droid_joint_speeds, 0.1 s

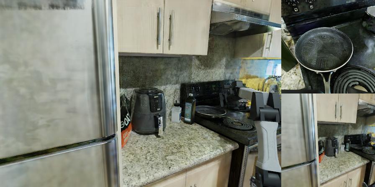R joints -37 113 111 -29 -11 -8, 461 -311 131, 79 -35 -50, -40 -92 2, 74. Camera -248 652 453, 91 -36 -20, -37 -93 0

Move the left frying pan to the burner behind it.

[0.01, 0.03, 0.04, -0.02, 0.03, 0.03, 0.00]
